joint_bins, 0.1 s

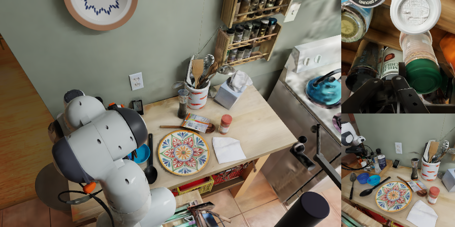R joints 8 1 10 -142 6 161 -12, 517 169 143, 26 12 -96, -40 92 1, 41. Camera -236 -39 1126, 59 -18 -79, -29 -96 0

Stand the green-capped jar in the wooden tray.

128 130 128 128 128 129 128 78
